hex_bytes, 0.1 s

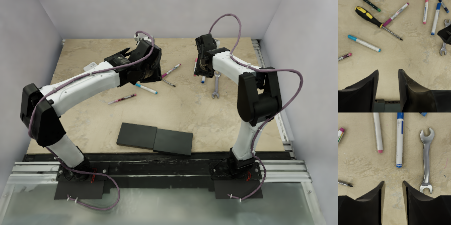R 161 738 619, 10 81 58, 97 5 -23, 30. L -57 634 522, 18 68 71, 97 -22 -4, 35. Camera 830, 0 87 49, 100 0 0

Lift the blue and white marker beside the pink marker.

7F78078327FA8007FBA957F882D80A8008008009A2
